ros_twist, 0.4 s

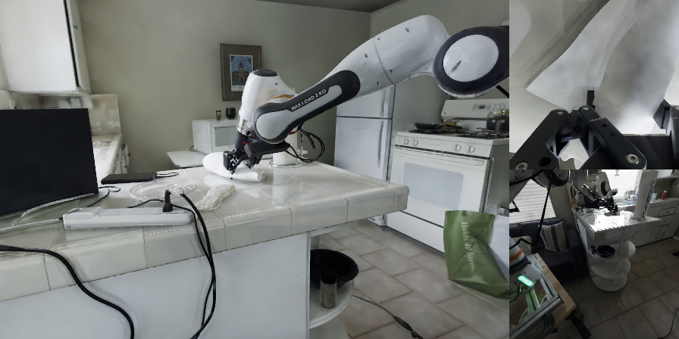R 887 54 13, 47 -13 -88, 23 97 -2, 58. Camera 227 699 234, 66 -72 -22, -74 -67 -3

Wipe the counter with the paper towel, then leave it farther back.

twist: {linear: {x: -0.004, y: -0.006, z: 0.049}, angular: {x: -0.01, y: 0.00, z: 0.00}}
gripper: {position: 0.067}
